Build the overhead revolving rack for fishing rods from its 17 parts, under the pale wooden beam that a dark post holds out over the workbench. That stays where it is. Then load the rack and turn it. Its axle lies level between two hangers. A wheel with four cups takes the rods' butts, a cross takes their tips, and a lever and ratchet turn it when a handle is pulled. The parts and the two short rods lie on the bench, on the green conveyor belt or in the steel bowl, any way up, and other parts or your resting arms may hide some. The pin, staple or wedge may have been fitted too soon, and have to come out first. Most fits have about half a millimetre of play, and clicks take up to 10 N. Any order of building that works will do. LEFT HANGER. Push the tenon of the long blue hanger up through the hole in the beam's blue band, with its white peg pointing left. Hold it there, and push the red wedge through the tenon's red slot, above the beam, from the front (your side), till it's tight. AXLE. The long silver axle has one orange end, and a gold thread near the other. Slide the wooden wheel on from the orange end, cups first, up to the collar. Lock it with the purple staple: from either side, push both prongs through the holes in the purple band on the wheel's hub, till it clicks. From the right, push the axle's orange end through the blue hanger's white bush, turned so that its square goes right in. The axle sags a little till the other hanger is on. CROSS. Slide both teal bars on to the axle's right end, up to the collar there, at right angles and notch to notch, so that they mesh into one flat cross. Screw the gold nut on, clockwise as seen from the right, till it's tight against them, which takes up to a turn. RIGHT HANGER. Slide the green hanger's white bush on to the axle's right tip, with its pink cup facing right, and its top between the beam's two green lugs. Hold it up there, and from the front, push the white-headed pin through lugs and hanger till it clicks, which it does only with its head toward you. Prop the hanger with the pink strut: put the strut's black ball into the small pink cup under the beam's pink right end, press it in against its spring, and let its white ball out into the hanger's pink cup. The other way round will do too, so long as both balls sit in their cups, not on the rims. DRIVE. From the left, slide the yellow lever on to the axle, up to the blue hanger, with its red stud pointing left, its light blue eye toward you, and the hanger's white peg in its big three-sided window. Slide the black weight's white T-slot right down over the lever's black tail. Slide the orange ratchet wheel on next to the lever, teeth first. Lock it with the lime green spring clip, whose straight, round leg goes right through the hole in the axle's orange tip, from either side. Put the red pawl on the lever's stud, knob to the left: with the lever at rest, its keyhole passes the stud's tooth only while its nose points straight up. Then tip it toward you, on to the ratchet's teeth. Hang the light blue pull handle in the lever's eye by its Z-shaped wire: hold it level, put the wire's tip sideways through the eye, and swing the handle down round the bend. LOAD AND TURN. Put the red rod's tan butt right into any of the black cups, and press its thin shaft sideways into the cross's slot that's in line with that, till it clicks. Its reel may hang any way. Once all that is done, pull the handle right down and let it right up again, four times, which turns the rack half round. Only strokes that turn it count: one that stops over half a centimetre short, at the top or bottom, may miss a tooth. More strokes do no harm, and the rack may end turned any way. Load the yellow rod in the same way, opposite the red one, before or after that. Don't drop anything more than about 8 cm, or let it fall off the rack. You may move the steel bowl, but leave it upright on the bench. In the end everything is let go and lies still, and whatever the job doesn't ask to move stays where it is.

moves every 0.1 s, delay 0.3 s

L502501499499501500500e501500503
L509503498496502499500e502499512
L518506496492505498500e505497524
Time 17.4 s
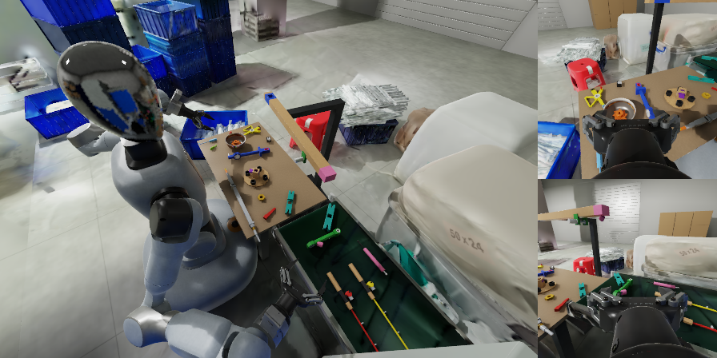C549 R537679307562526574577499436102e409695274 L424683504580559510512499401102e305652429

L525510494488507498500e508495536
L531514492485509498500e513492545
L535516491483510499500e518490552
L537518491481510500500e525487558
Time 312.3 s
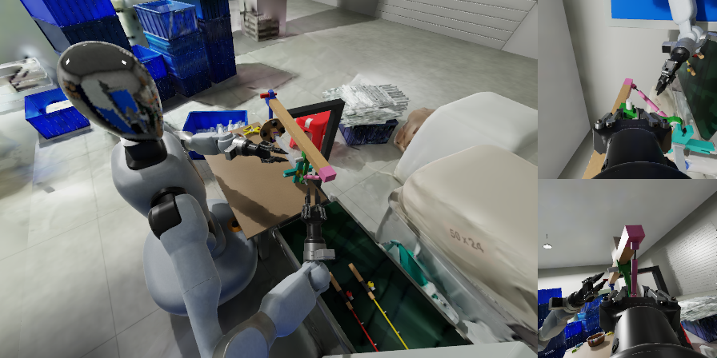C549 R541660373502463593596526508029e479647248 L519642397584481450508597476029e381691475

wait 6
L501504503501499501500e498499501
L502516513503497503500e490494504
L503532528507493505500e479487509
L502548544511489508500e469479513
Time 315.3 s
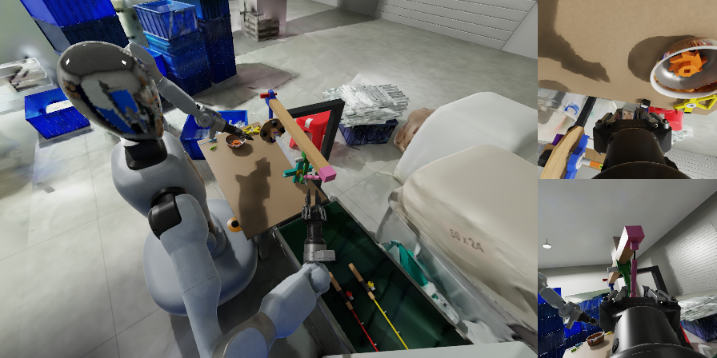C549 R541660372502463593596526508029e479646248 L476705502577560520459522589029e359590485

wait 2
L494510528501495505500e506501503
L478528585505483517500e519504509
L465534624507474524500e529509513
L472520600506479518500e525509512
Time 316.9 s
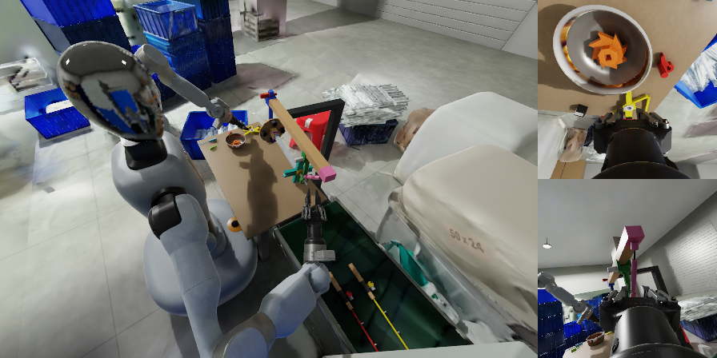C549 R541660372502463593596526508029e479646248 L465718542548576545432500573027e371593490

L503513503
L501510502
L501507502
L502505502
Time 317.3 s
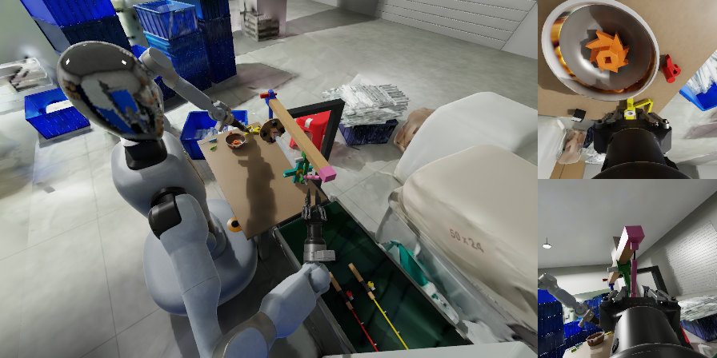C549 R541660372502463593596526508029e479646248 L466723543548576545432500573025e373596492

L502505502
L501506502
L501506502
L501504501
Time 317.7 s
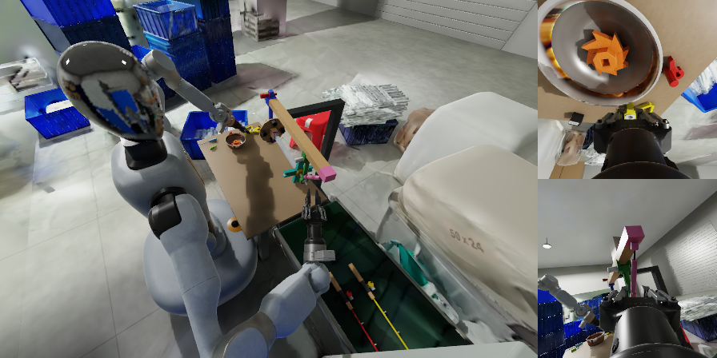C549 R541660372502463593596526508029e479646248 L467726544548576545432500573025e375598493

hold
L500500501500500499475
L500500501500500499475
L499500501500500500485
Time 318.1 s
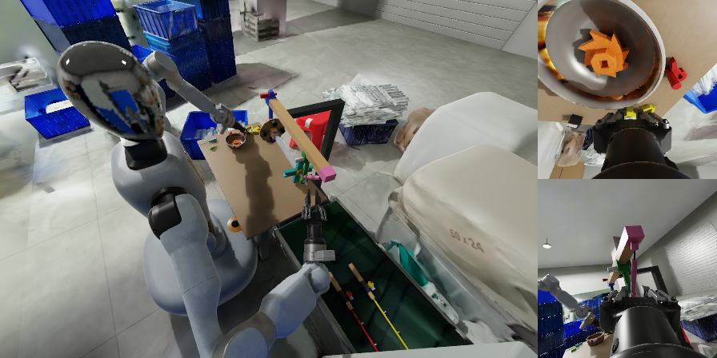C549 R541660372502463593596526508029e479646248 L467728544548576545432500573025e376599494

L499500500500500500487
L499500500500500500487
L500500500500500500487
L500497500
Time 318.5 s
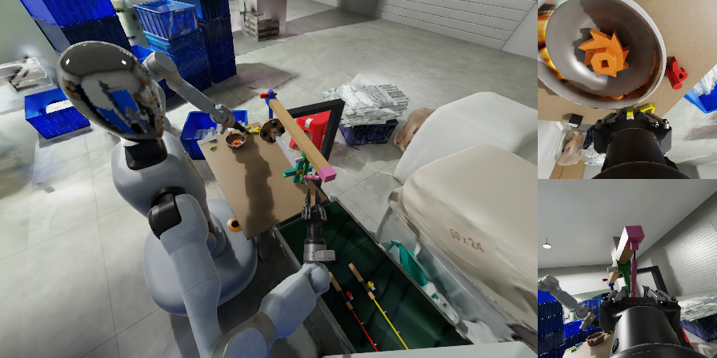C549 R541660372502463593596526508029e479646248 L467727544548575545432500573014e376600494

L500494500
L501492500
L501492499
L501481499
L501469499
L503461500
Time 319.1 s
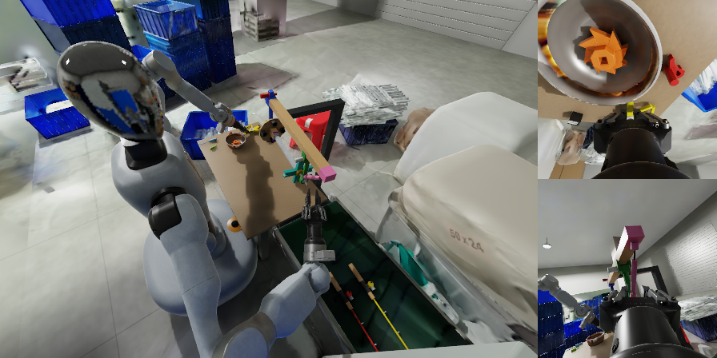C549 R541660372502463593596526508029e479646248 L467725545548575545432500573014e375598493

L502461500
L501476500
L501491500
hold
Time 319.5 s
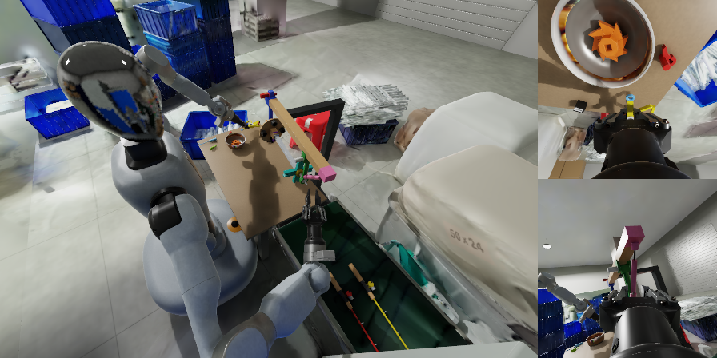C549 R541660372502463593596526508029e479646248 L467714544548576544432500573014e371593490

hold
hold
hold
hold
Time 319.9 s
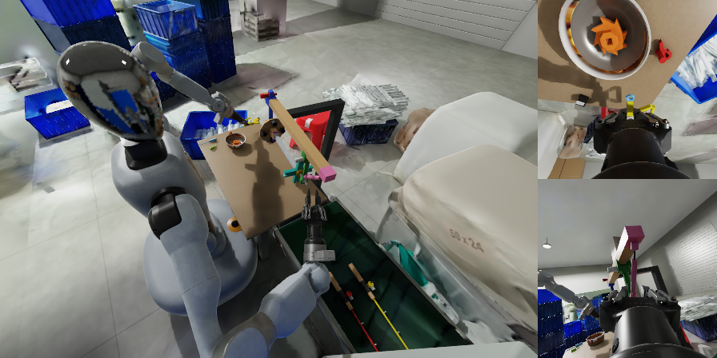C549 R541660372502463593596526508029e479646248 L467710545548575545432500573014e369590488

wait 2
L506495496494502496490
L512491492488505492490
L514486494487505489490
L513486494487504489490
L511489494488503490490
L509491496490503491490
L508493495491503492490
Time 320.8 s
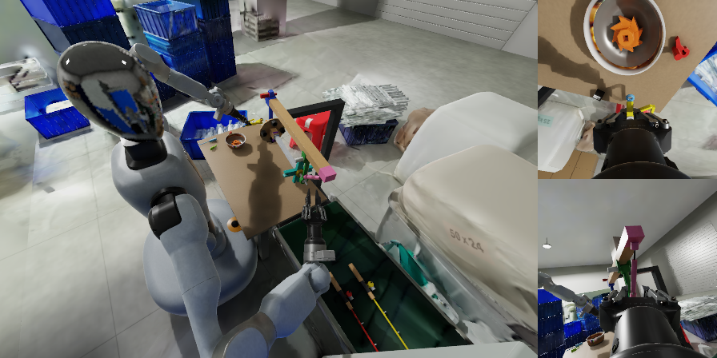C549 R541660372502463593596526508029e479646248 L472706539560575528439520576014e364592488

L504496499495501496490
L507493496493502494490
L512489489488505490490
L511489489486505488490
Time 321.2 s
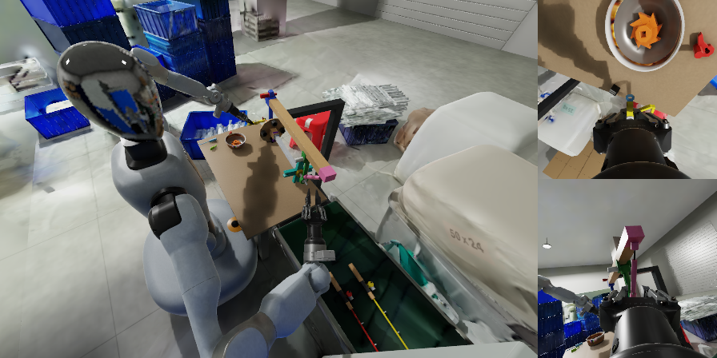C549 R541660372502463593596526508029e479646248 L476703536569571514446538575014e360597489

L510489490487504488490
L509489488487504489490
L509488487487504489490
L508487487486504488490
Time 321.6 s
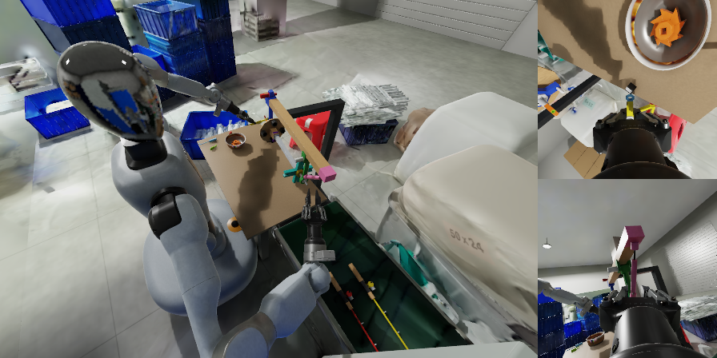C549 R541660372502463593596526508029e479646248 L480698530579561497458558570014e358603490

L506488486486504488490
L505488486486504488490
L505487485486504489490
L504488485486504490490
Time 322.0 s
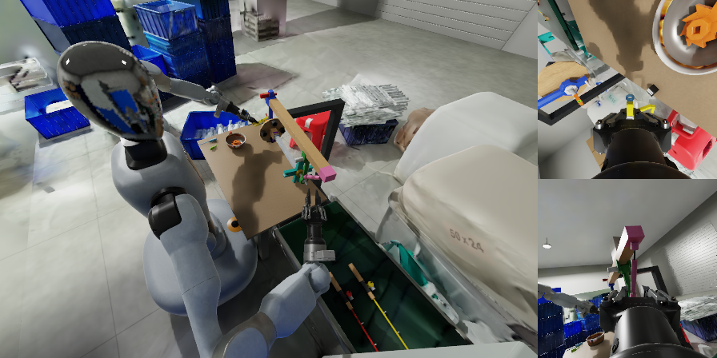C549 R541660372502463593596526508029e479646248 L484692523587544480475577559014e358610493

L505487484486504489490
L504488484486504490490
L504488484485505491490
L504487485485506491490e526506507
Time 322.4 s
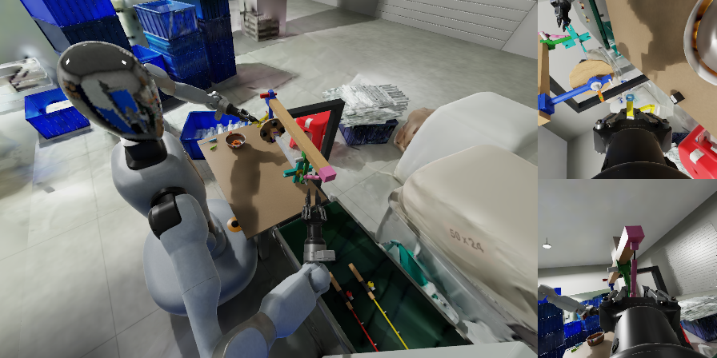C549 R541660372502463593596526508029e479646248 L487685516592523467493590542014e363614495

L504487486485506491490
L502490489486505492490
L501491491488505493490
L501497496493502497490
